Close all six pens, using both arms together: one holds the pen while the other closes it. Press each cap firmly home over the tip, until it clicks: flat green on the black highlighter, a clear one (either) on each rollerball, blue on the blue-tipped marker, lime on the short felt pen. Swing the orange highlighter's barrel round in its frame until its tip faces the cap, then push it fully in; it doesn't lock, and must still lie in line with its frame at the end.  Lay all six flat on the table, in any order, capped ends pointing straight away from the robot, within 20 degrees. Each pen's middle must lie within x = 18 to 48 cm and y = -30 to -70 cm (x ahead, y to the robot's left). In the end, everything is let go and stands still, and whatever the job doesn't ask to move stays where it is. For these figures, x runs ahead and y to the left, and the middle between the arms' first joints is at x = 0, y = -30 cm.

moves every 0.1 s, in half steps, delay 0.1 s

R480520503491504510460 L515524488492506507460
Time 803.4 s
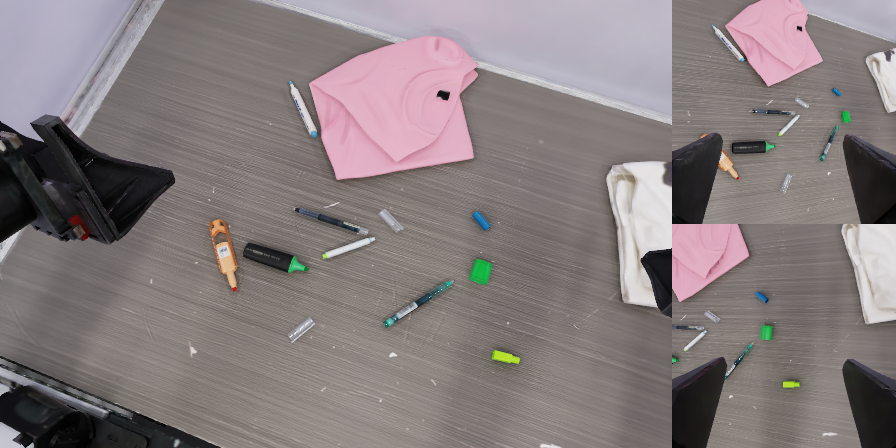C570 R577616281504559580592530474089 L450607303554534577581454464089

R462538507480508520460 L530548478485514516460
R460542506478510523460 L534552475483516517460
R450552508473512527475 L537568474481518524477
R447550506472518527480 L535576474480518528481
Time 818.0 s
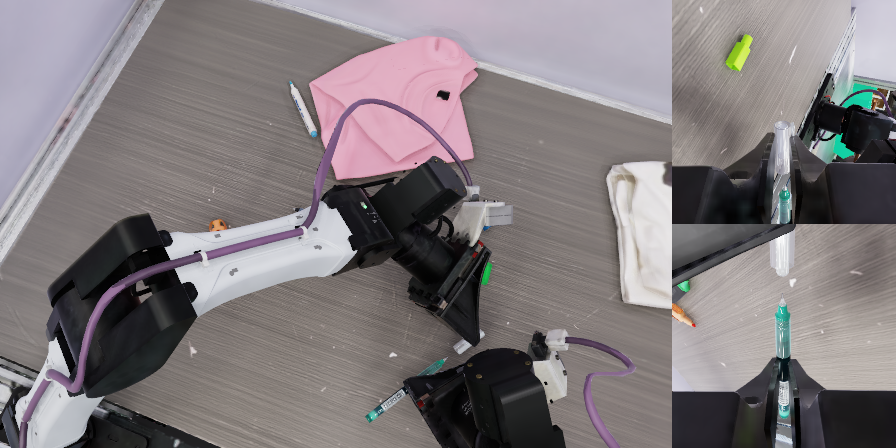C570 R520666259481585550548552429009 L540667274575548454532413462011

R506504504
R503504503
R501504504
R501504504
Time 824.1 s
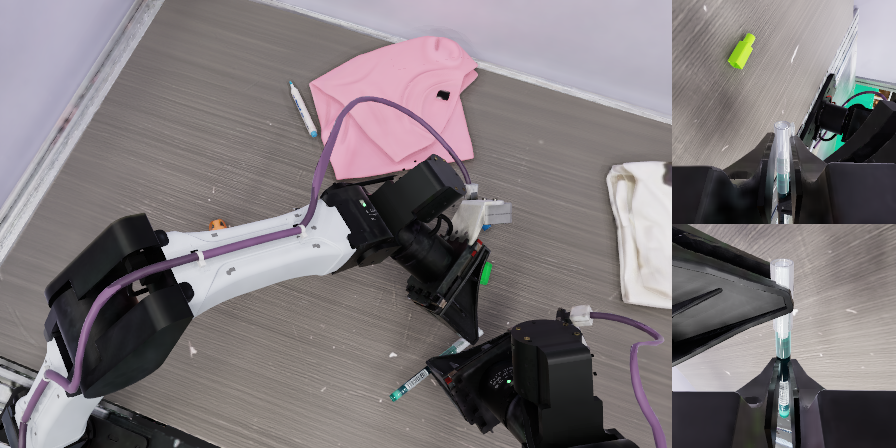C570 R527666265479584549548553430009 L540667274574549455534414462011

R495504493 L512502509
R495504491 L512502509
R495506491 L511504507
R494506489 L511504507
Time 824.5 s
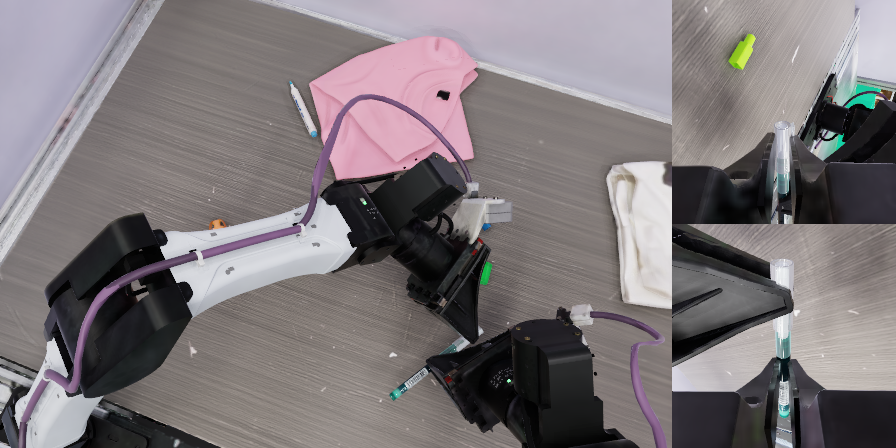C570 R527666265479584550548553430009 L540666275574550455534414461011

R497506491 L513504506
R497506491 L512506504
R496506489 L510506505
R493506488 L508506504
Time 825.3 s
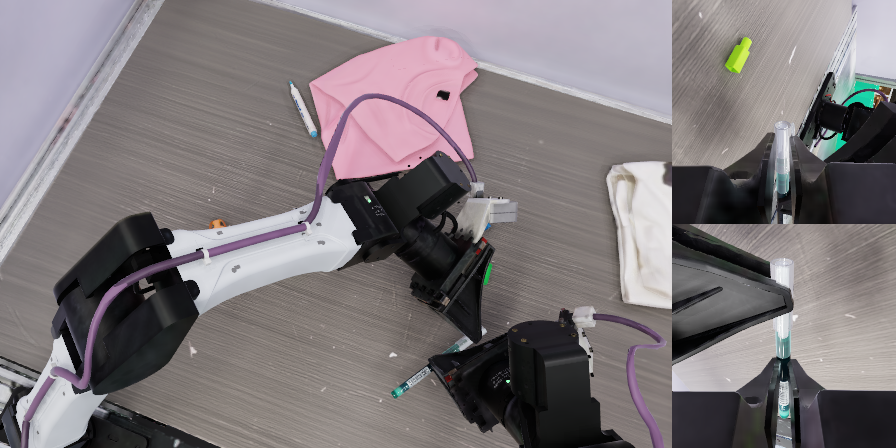C570 R528666265483584551548552430008 L541666275574549453532414461011

R492504490 L504504505
R492504490 L504504505
R493504492 L503504508
R493504492 L502504506
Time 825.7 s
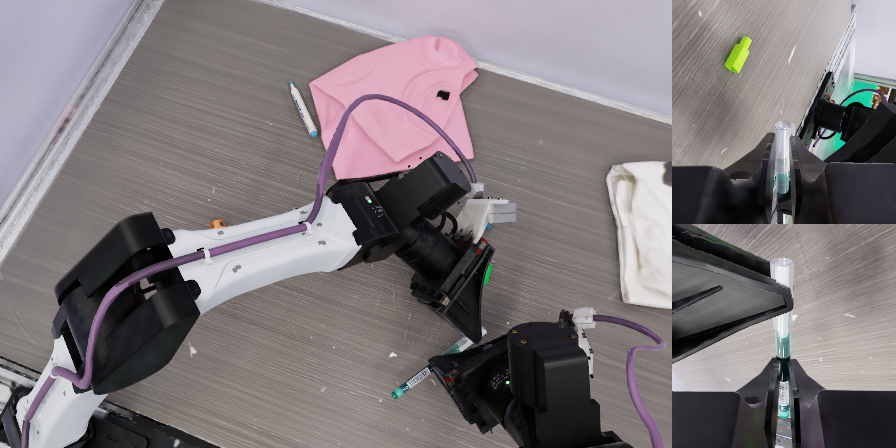C570 R528666265483584551548552430009 L541666274574548453532414461011

R493504492 L502504506
R497502497498498501492 L503500501504498499523
R503500503500500500492 L501498497504502499523
R503500503 L500498500504502499521
R512500510 L496504499504504499500
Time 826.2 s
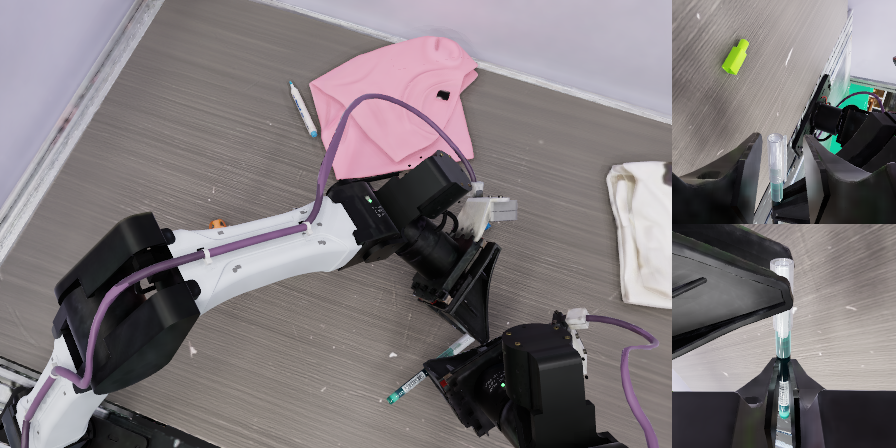C570 R526666264480585549549552430009 L542665275575548454533413463032

R517500513503506497492 L481504505
R517500513503506497492 L467500510504504501500
R517500513503506497492 L445486520505504502500
R517500513503506497492 L426472531505506502500
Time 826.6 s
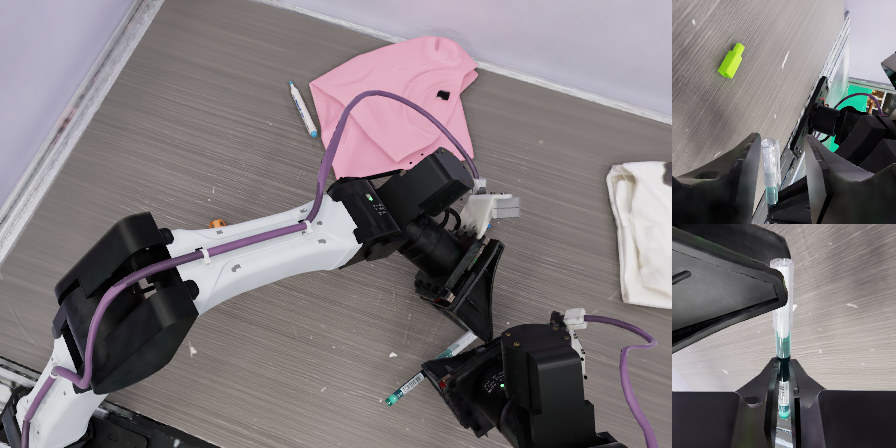C570 R526666264480585549549552430009 L542664276575547454532413463033

R517498513503506497492 L428472524504506501500
R541500502501498485492 L420468525518508502500
R569502492497492474492 L415470522532510506500
R566502489497490474492 L421482511531510508500
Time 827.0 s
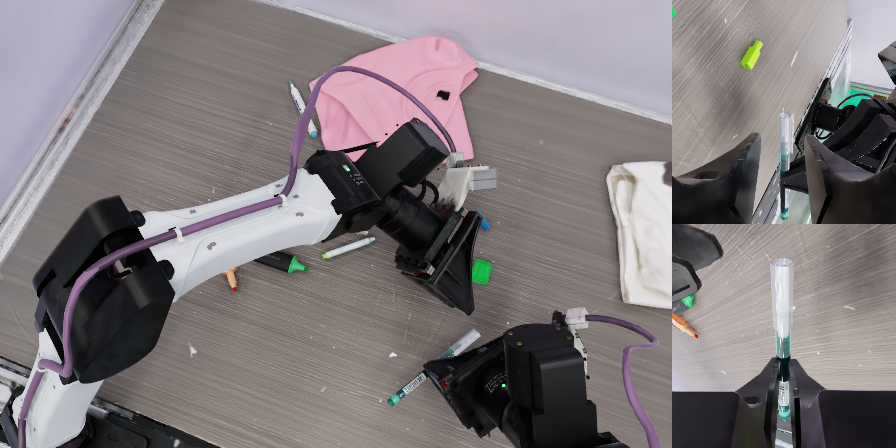C570 R528667264481585549551551431009 L535661283576549458534414462033

R574498482495484470492 L421496518537508514500
R578492480494480466492 L421510529545506518500
R569488486496482472492 L429520521539506520500
R576484485495480470492 L428520524542508523492
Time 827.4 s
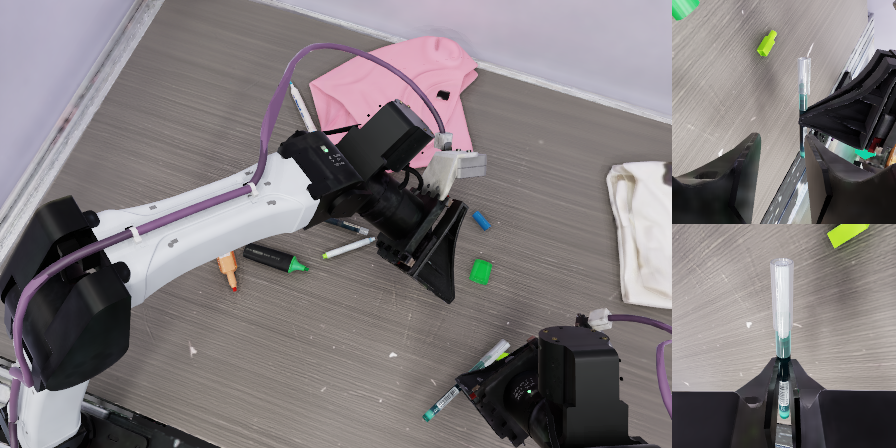C570 R538670260489589543561541432009 L529658287574557465536422449033

R581486482493474469492 L425518527545510524492
R571486485494478472492 L432514523542510521494
R579490482490476472492 L432508529544512522500
R582494479486472473492 L431504533548512521500
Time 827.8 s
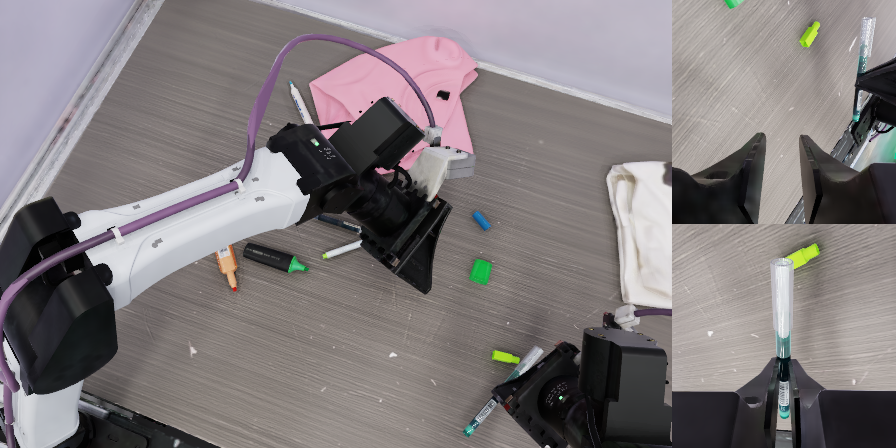C570 R549670257495592539571531437009 L523661291568568474542434438026

R574494482487476475492 L436502529542512521500
R580498480485474476492 L432504531544514522500
R580502475483470476492 L431506533546516526500
R574500482484474480492 L434504530541516526500
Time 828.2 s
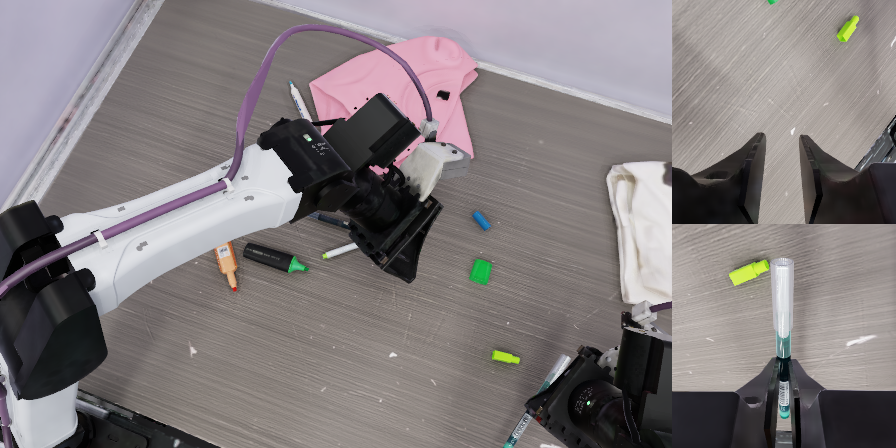C570 R559671253500595532580519443009 L519663295562576484545448427026

R582504479482472481492 L434504530542518527500
R584506478481468481492 L434504530542520529500
R578504480483470483492 L437504525538520529500
R578518480484472485492 L437506525538522529500
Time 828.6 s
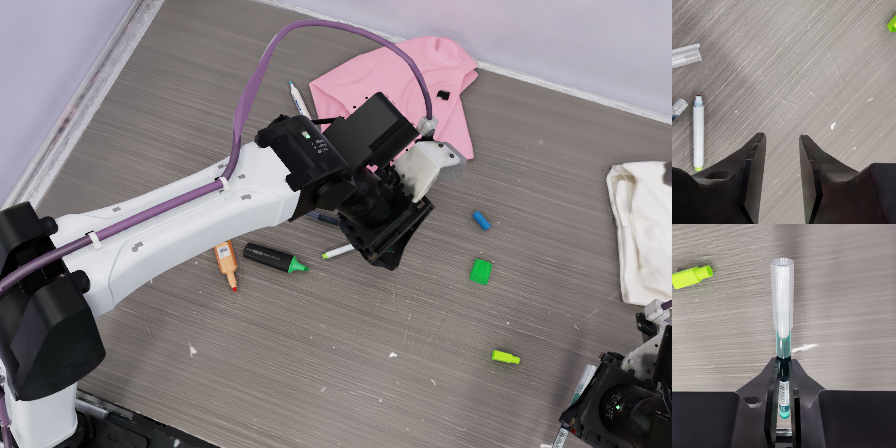C570 R570673249503597524587509452009 L514666300554584495547465419026

R572528481484472486492 L435508526537522531500
R569534484486472490492 L436510523535522532500
R552532492490480491492 L439520520532522531500
R532524501497486492492 L444526516528522530500
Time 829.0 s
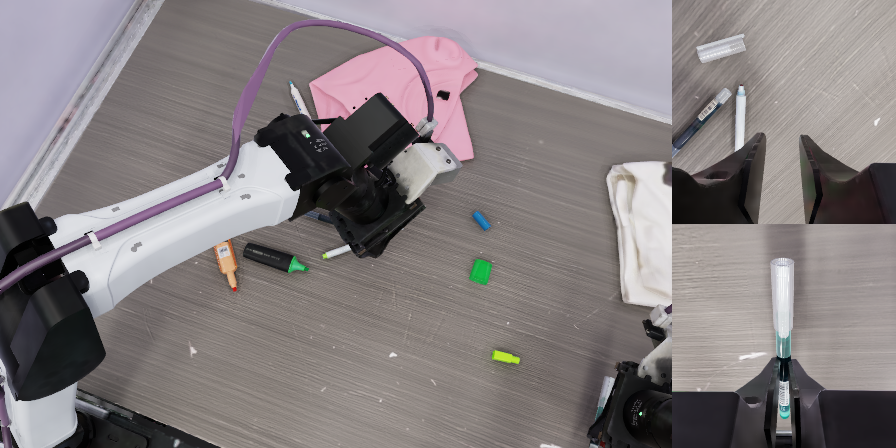C570 R580679245503599515593503463009 L509668306545589506546483413026

R517518507500492494492 L448534510525522529500
R511518502 L450538503521522529500
R508518499 L453542498516520526500
R508516497 L457538494513518523500
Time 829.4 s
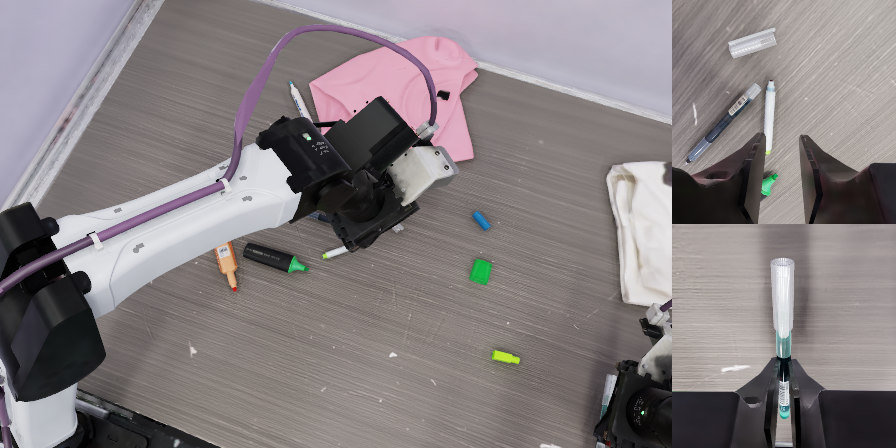C570 R581681246504598517594501467009 L506670309540591512544493410026

R508516497 L464530494509516520500
R508520497 L467524491507516519500
R505522496 L470522487506516517500
R505522496 L471522485504516516500
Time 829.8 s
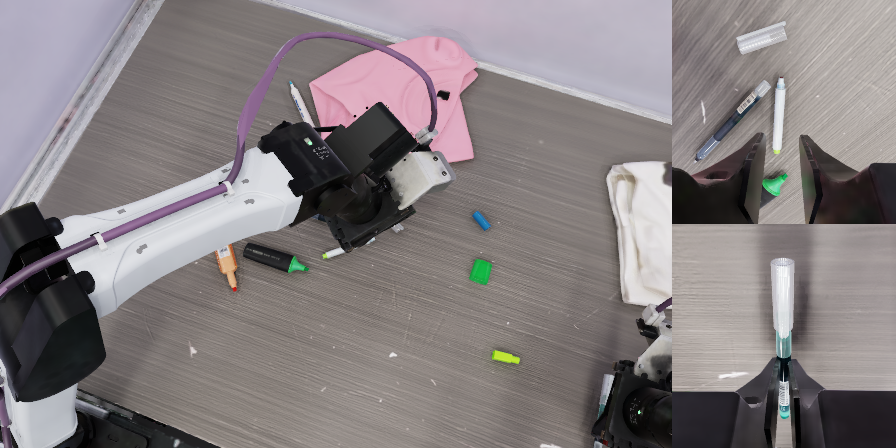C570 R582683246504598517595501467009 L505671310537592515543497410026

R507520495 L471522485504514516500
R508514497 L474518486503512514500
R508510497 L480510490502510510500
R508506497 L485500495500506506500
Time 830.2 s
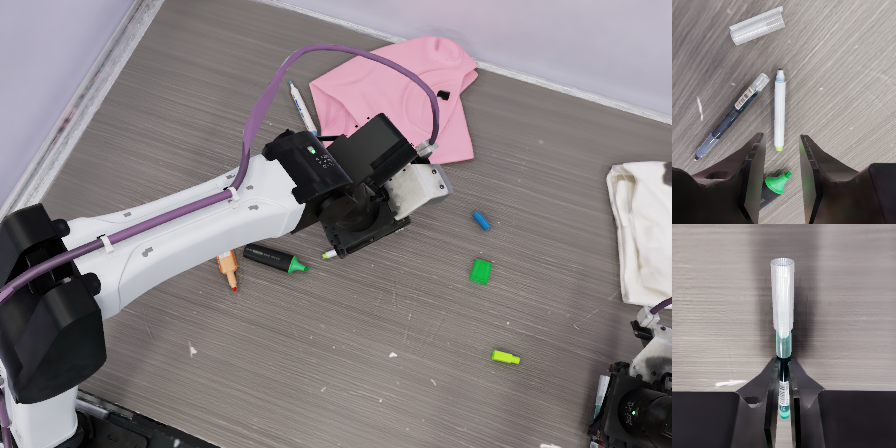C570 R582685246504598517595501468009 L503674308533593515539501408026

R505504496 L490496497
R505504496 L492494496
R504504494 L497494497
R505504496 L500494500
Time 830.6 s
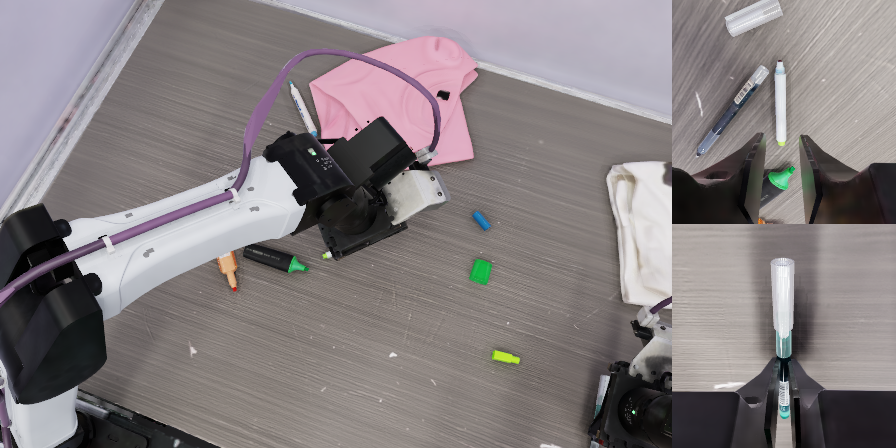C570 R582686246505599516595501467009 L501675308531594514536502407026

L501494502
L503492501
L503492503
L503492503
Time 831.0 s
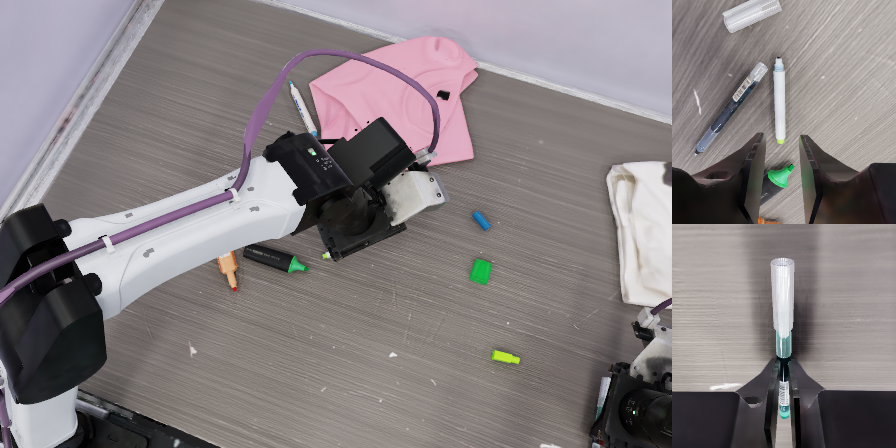C570 R582686246505599515594500467009 L501675307531594513536501407026

L503494503
L503492503
L503492503
L503494503
L503494501
L504496501
L504498501
hold
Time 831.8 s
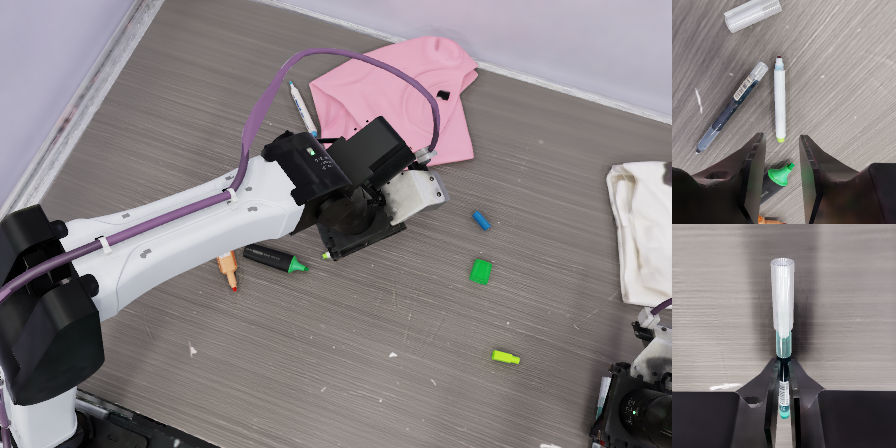C570 R582686246505599515594500467009 L501674308531594514536502407026

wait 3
R498498501500500500514
R498498501500500500506
R498492501500500500529
R498486501500500500521
R497476499500500500517
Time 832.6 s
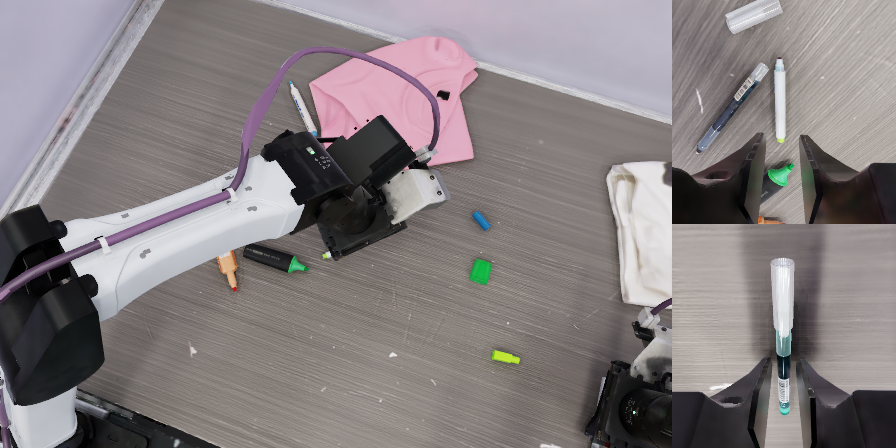C570 R582686246505599515594500467029 L501674308531594514536502407026

R497466499
R500448500
R502432506
R495408515506486498500
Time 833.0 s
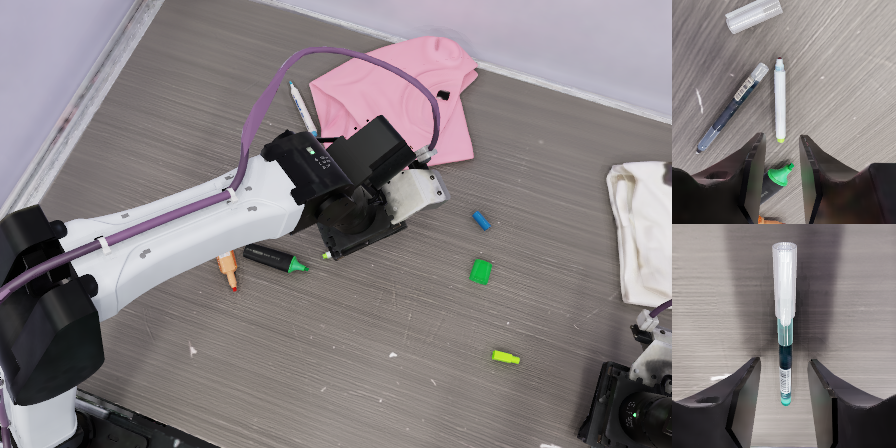C570 R582684244504599513594500467038 L501674308531594514536502407026

R483398519506472498500
R471410521503456501500
R461428521501446504500
R453448517500438506490
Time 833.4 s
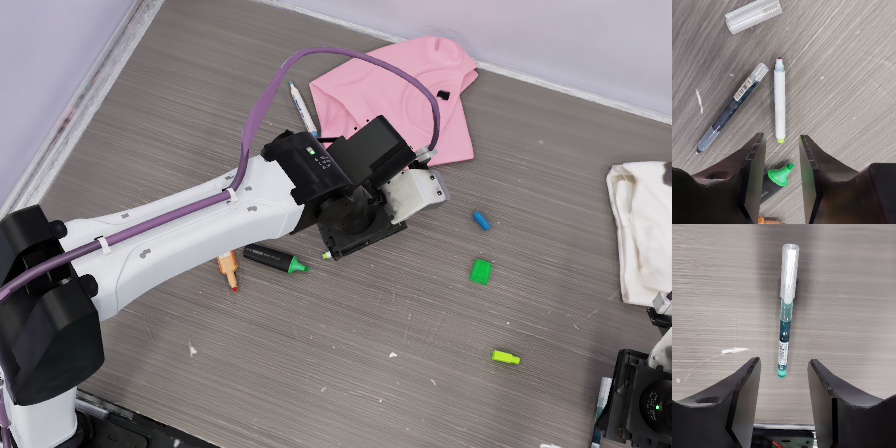C570 R582673248505599516597499476038 L501674308531594514536501407026

R454458519500438506490
R455464523503436508492
R454468527503436508500
R455474529503436508500
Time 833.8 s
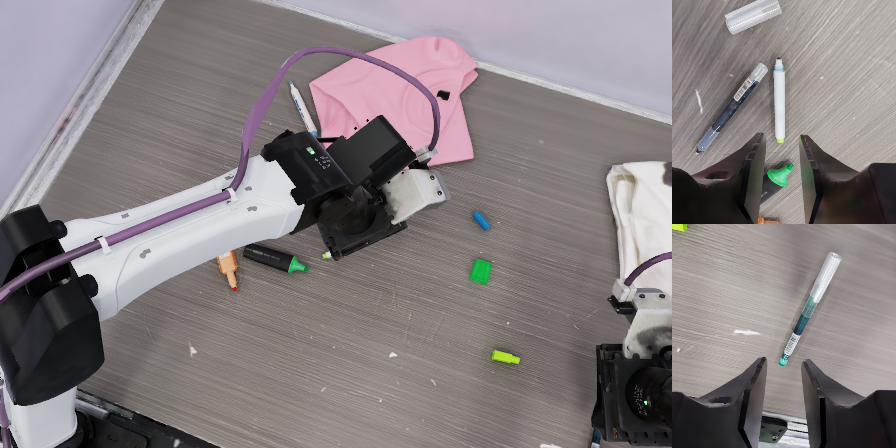C570 R577668250499599516600500503029 L501674308531594514536501407026

R453480530503434508500
R453482530505434509500
R453482530505434509500
R454484531508436510500
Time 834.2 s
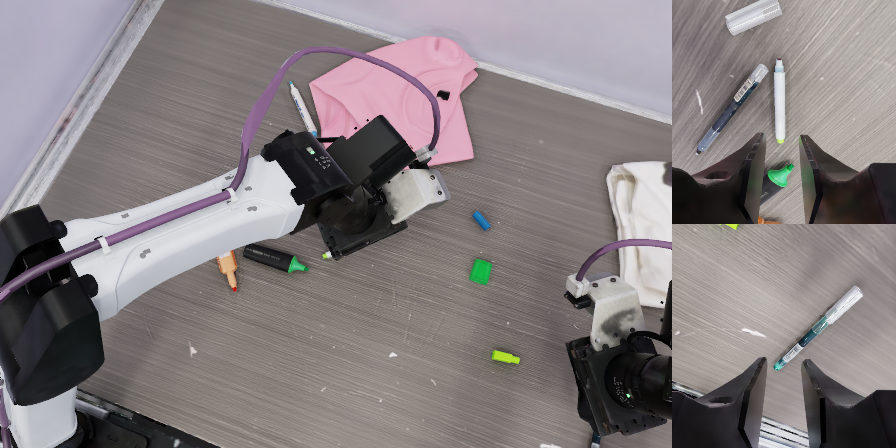C570 R572667254493599515595502531028 L501674308532594514536501407026

R452486532508436510500
R452488532508436510500
R452488532508434510500
R450490533510434511500
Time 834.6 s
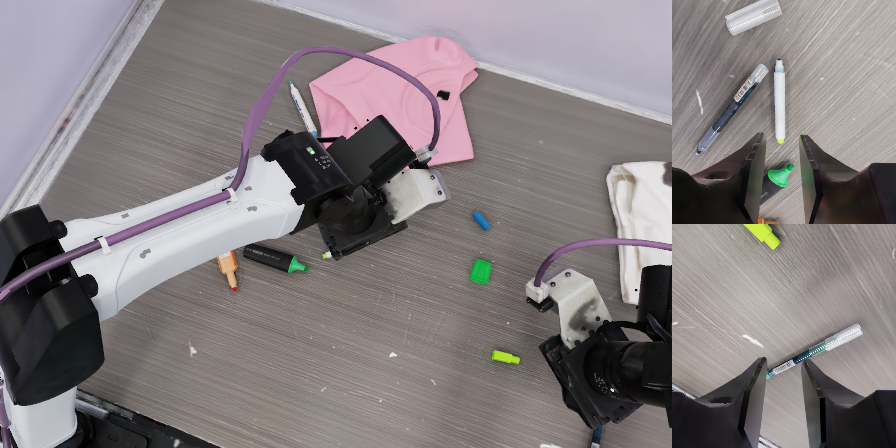C570 R567667258486598513582504556028 L502674308532594514536501407026

R450492533510434511500
R450494531510436511500
R448496534511434513500
R448502534511436513500
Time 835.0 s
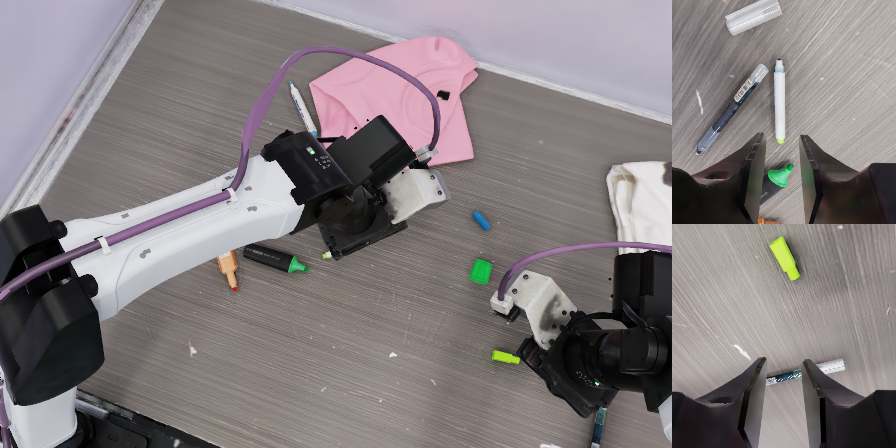C570 R563668261480597511563504577028 L502674308532594514536501407026

R448504534513438512500
R456500526510452511500
R463500526512460510500
R468502522510468511500
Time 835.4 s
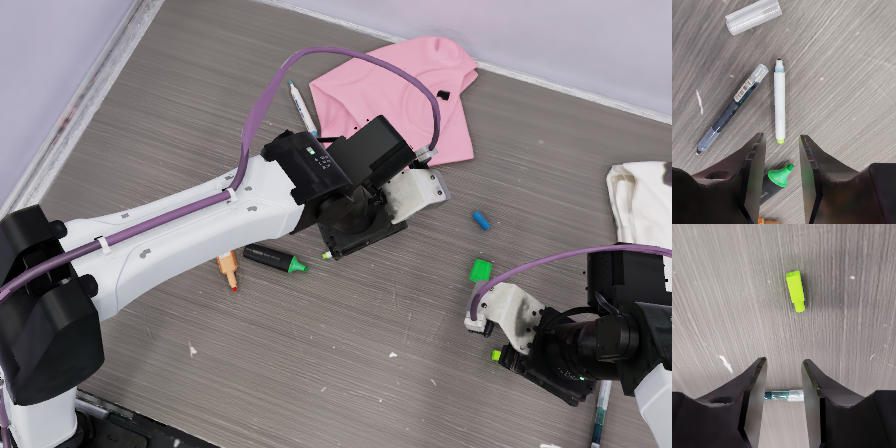C570 R558671264475596508542504591028 L502674308532594514536501407026

R470506522510472511500
R468510518508476510500
R469510513506478511500
R467514510503478509500
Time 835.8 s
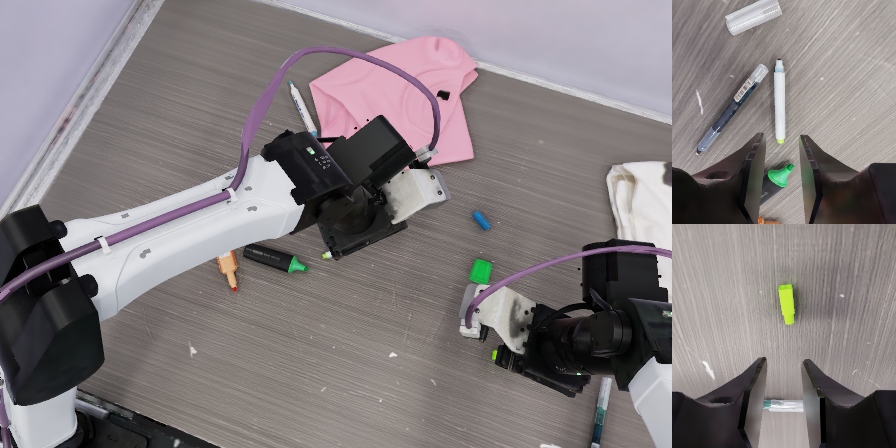C570 R558672267473596509533500594028 L502674308532594514536501407026

R468516505502480510500
R468514501502482510500
R471510498502486510500
R473504497499490509500
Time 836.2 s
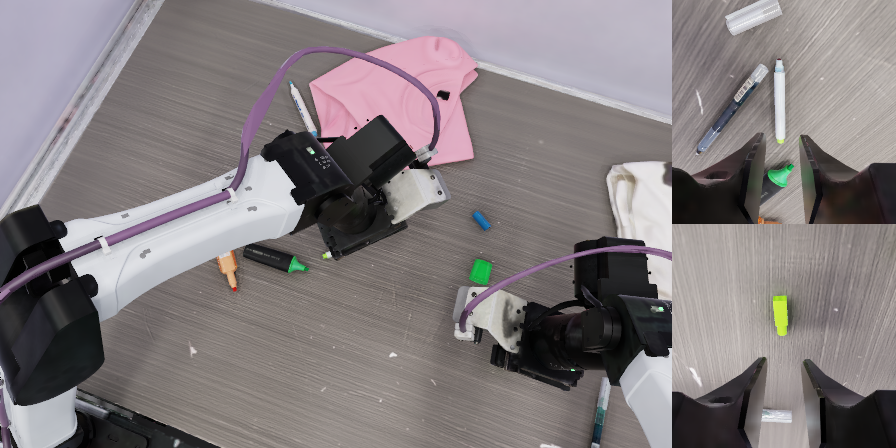C570 R556674268472595509527499596028 L502674308532594514536501407026

R475500496499492509500
R475500496499492509500
R475500496499492509500
R480500497498494507500
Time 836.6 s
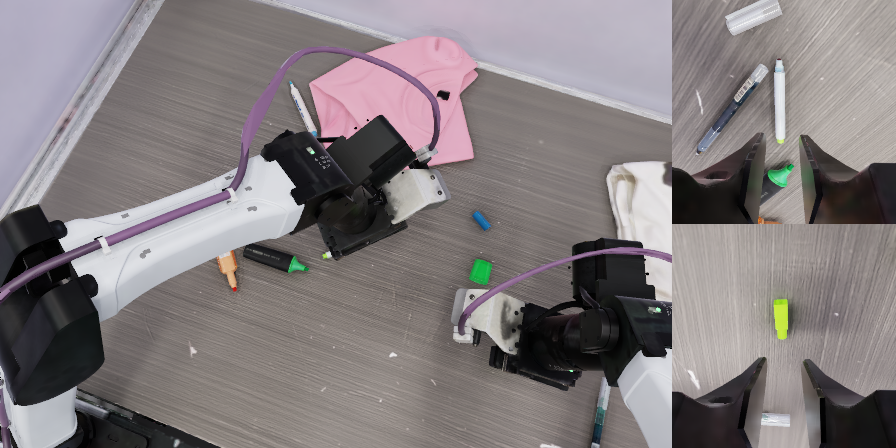C570 R556675268470595509525499597028 L502674308532594514536501407026

R486500497498496505500
R492500496
R497500497
hold
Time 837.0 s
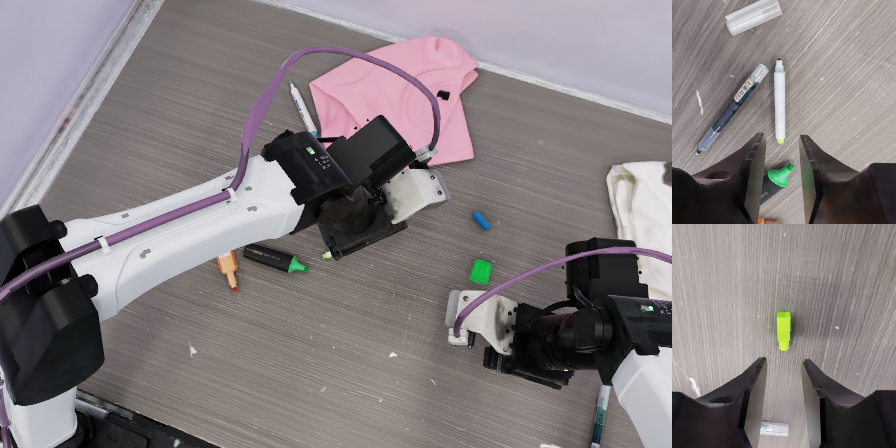C570 R553675268468594508523500597028 L502674308532594514536501407026

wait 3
R498514501 L503518508
R494528502 L505532513500498500500
R492532503 L505534515
R494538502 L503542509
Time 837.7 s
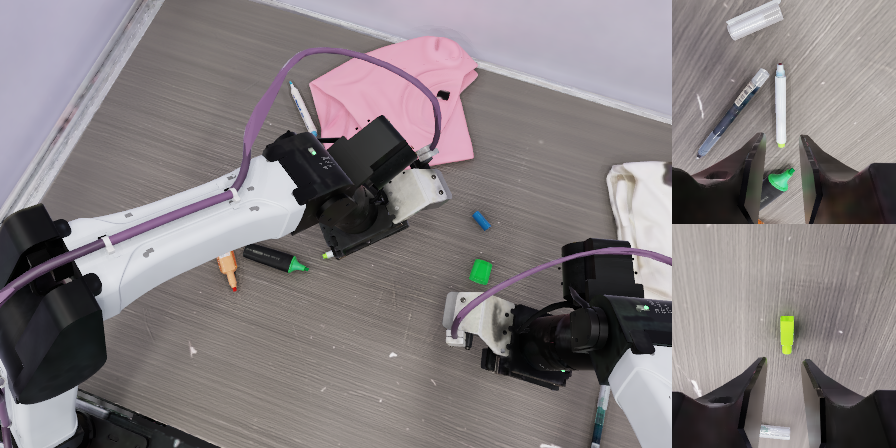C570 R552676268467594506522501598028 L502675308532594514536502407026

R498534505 L500538506
R501532508 L499536504
R500524506 L494534500
R500522506 L489540498
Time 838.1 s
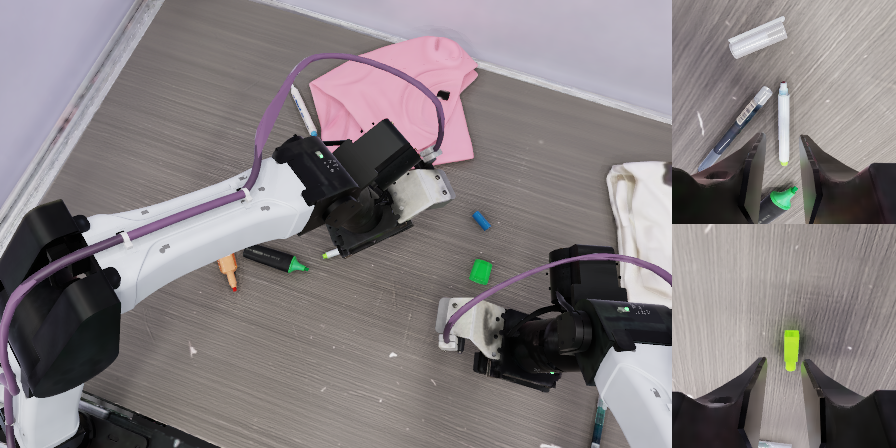C570 R552681267467594505521502598028 L505678310534593515536502407026

R500522506 L486542497
R501522504 L485542495496500506500
R501522504 L485542495
R501520502 L485538495
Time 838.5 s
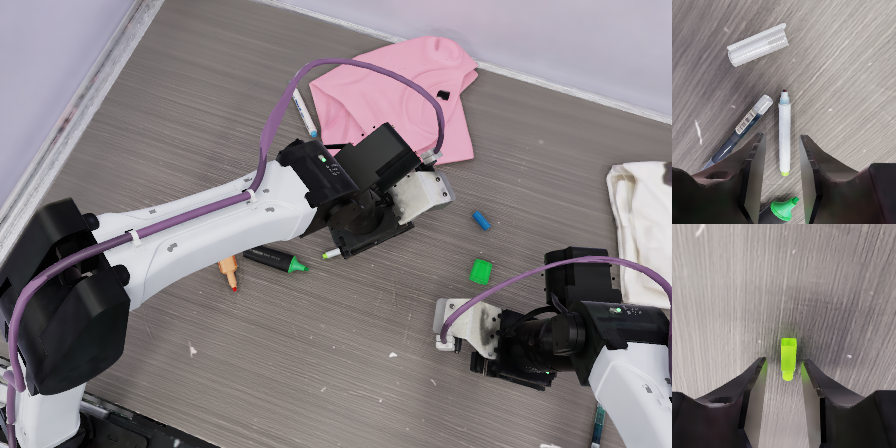C570 R551683268467594506521501598028 L505680310534593515536502407026

R501516502 L485534495
R501514502 L485532495
R501512502 L485530493
R503510501 L483528493496500506500
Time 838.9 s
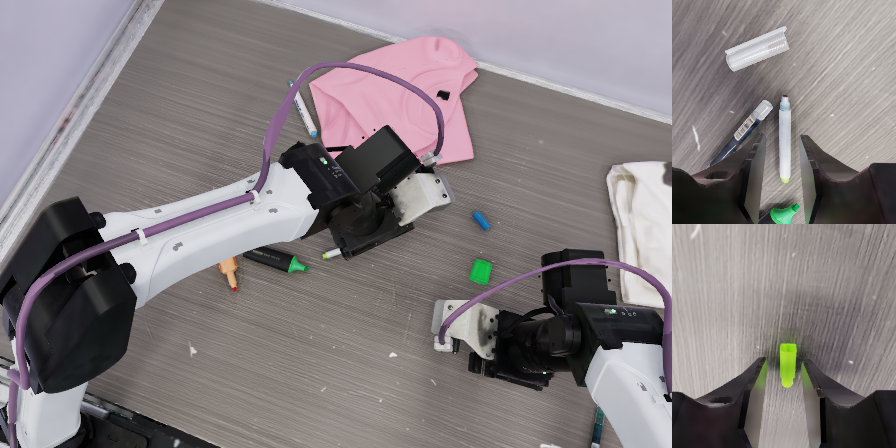C570 R551685268467594506520500598028 L505682310534593516536502407026

R502508499 L482528492496500506500
R502508499 L482528492496500506500
R502508499 L482528492496500506500
R502506499 L485522493495500504500
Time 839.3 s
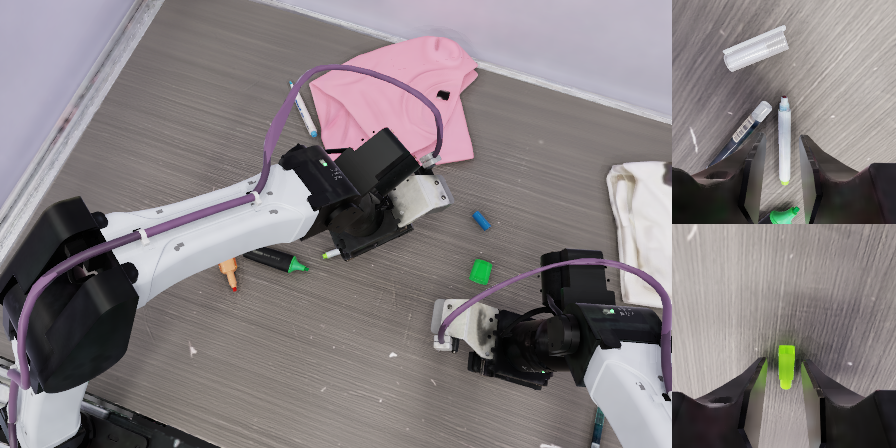C570 R551685268467594507521500598028 L505683310534593515536502407026

R502504499 L491512499
L496504501
hold
hold
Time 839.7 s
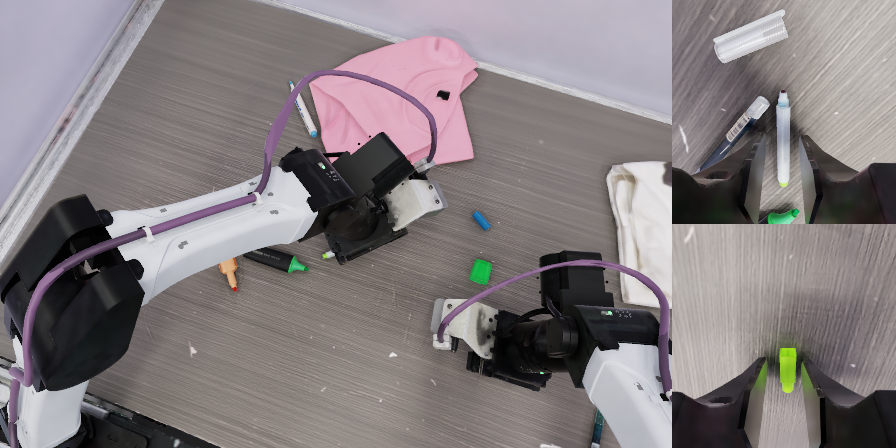C570 R551686268467594507523501597028 L503685309532594514537501407026

hold
hold
R502500499500498500472 L499500498501500502474
R502500499500498500472 L500500500501500502474
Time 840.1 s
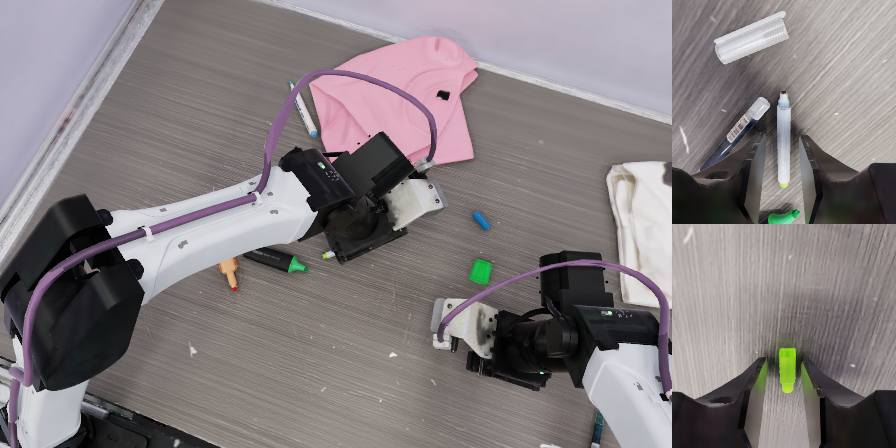C570 R551686268467594507523501597017 L503685309533594514537501407016

R504476499499498498483 L497476499501500502484
R508454497499498498490 L495454498501500502493
R503436501499514503490 L495454498501500502493
R498420511499528504490 L498456501502500499493
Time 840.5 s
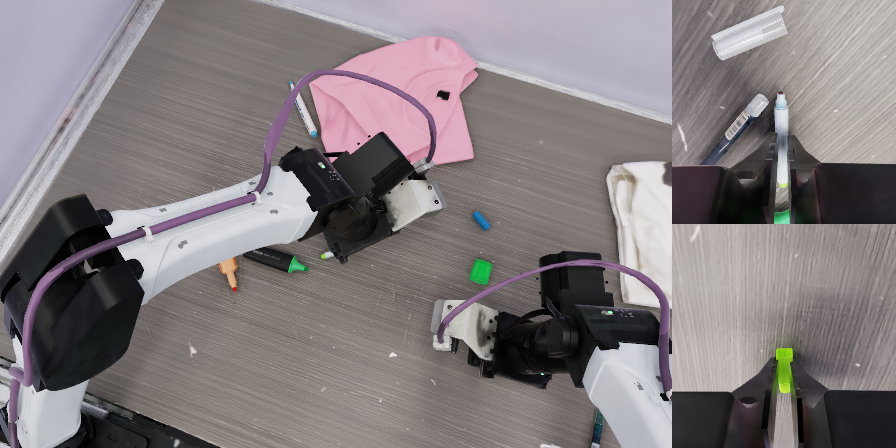C570 R551685267467594505523503597011 L503685309531594513537500407007

R493424515500540506490 L509436484504492492493
R490434514499546509490 L516416467503482484493
R488448509499542509490 L520404456502478482493
R484454510498544511490 L524402438500470477493
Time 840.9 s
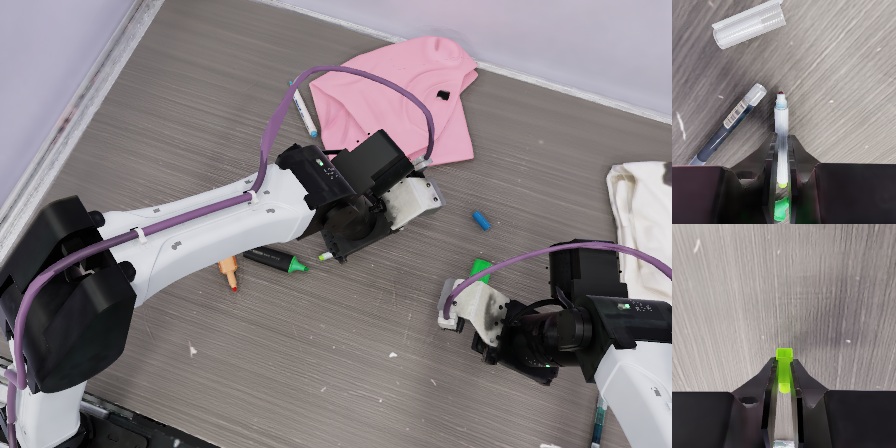C570 R551679268467594508538505592011 L502682308532594513540499408007

R481450513498546513490 L531414421499464473493
R481452518503538514490 L522442431496468478493
R480450520504540516490 L527450433495462474493
R478450521502544516490 L538448440495458468493
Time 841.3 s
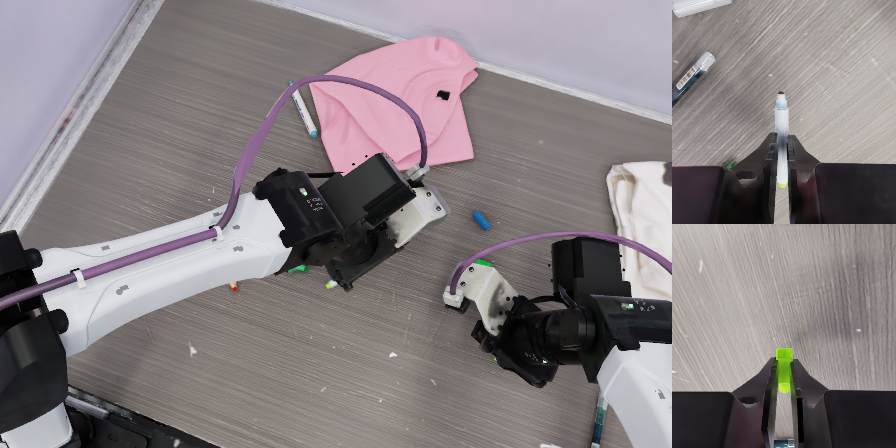C570 R550677267467594510555511583011 L505673296538591514550492414008

R480452520503536514490 L532454454497464474493
R478450523504540516490 L540446447495464468493
R478450523502544518490 L546442445495460463493
R475448524501550521490 L543446431490456459493
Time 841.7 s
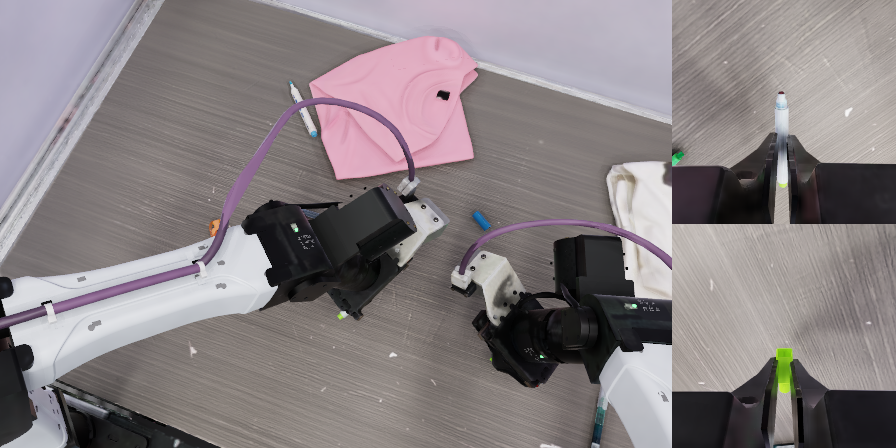C570 R548676267465593511569517570011 L508672287545588515561482422008

R473448527501554521490 L546444422487454458493
R475448530502556523490 L555440427483454453493
R475448530502556523490 L555442433481454454493
R475450530502556523490 L553446436477454453493
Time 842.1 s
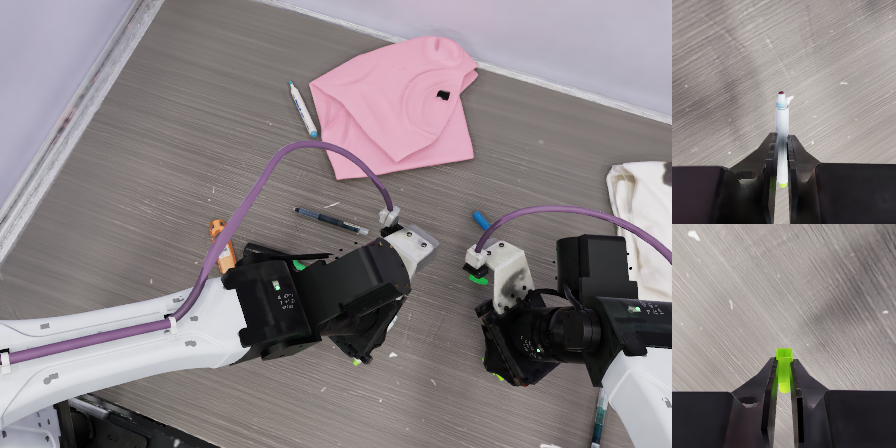C570 R545674267462592514582526550011 L511669273554583515569467436008

R476452528503556525490 L553446436475454454493
R477454525501556525490 L555444435472456453493
R478458521499556526490 L556442437472458451493
R476462515495556527490 L557442439470460451493
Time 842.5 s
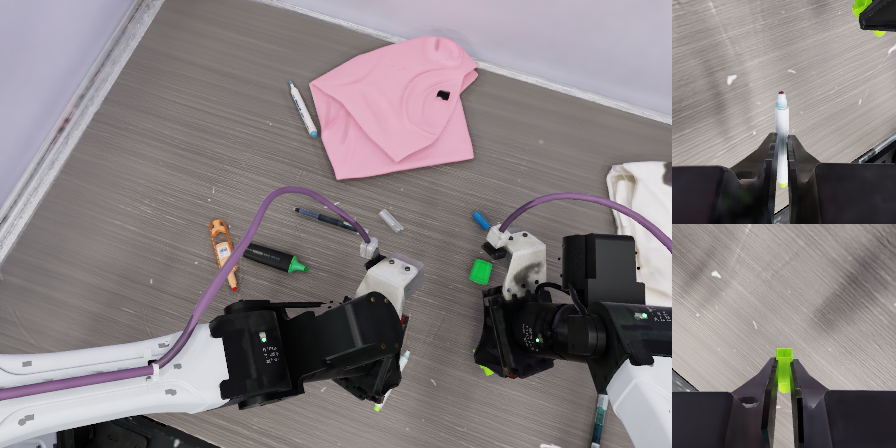C570 R541670269460589521590534527011 L516668261563577514572449454008

R478466514495554527490 L555444446468462452493
R484468514497542522490 L549444465475468460493
R486468516501538521490 L546444473478472463493
R488470515502534518490 L543444478481474464493
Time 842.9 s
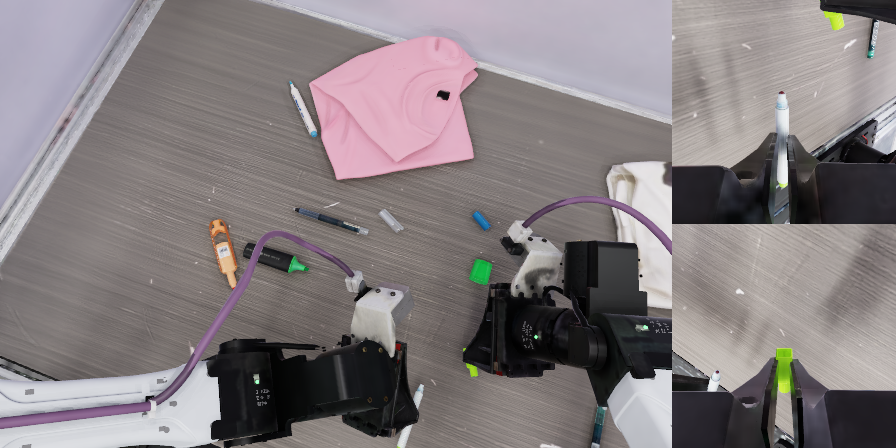C570 R538669269457587524590543504011 L520667252571570512570434472008

R491470512502532518490 L538450476481478466493
R495470515504528516490 L532454478483480470493
R494470513504526516490 L533456486484482474493
R493472509505524515490 L535458492486482473493
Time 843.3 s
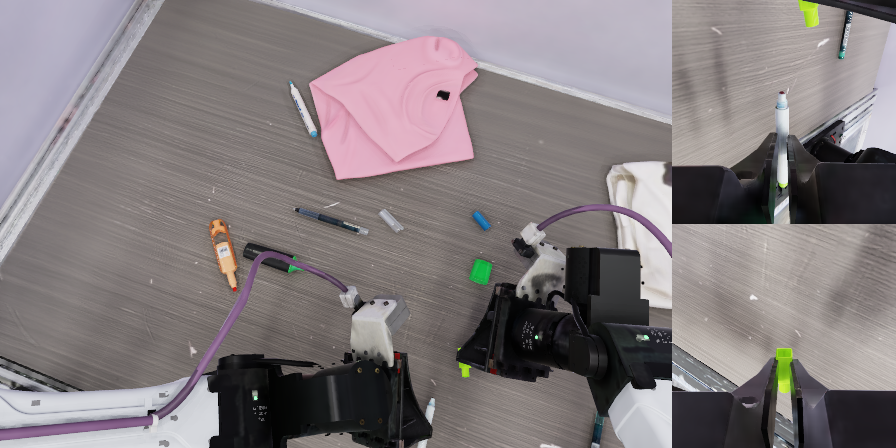C570 R536668268456586526587548490011 L523666248576564510565426484008

R491474505505522515490 L535464496487484475493
R491472505505522515490 L532474495486486478493
R493472509505522515490 L532480495484486480493
R495472510507518512490 L527484492488488483493
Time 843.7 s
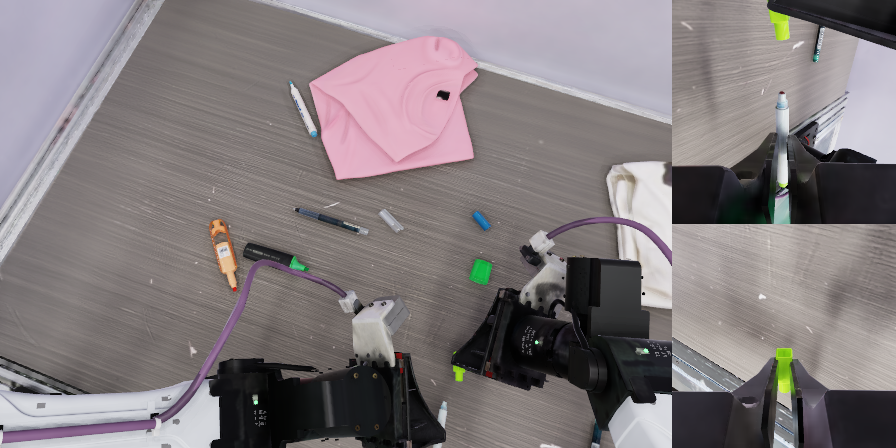C570 R534668267455585528584551480011 L526663247580558510559420493008

R498474513510512509490 L521482493493492486493
R501474515511508507490 L517480494496494489493
R502476516512504504490 L513478495498496490493
R503476514512504504490 L511482496499496492493
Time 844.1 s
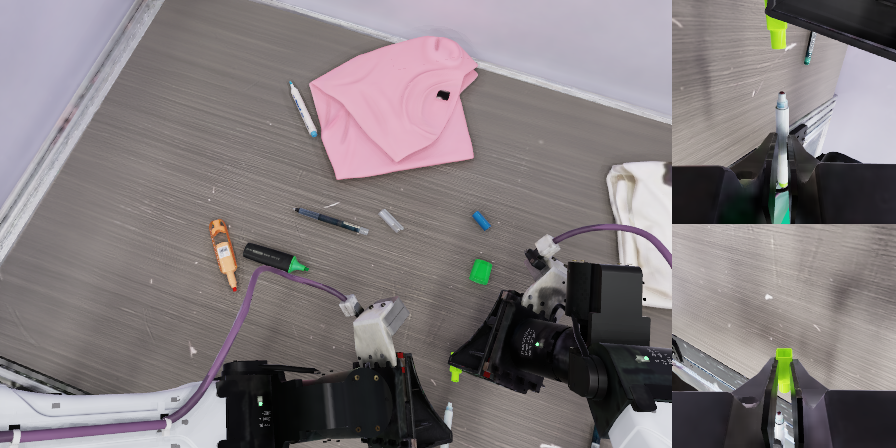C570 R534668267454584529581553475011 L528663247582557510557418498008

R503476514512502504490 L511482496499496492493
R504480511510502503490 L510484498502496493493
R503486508507502502490 L507488502
R502494506 L506492504
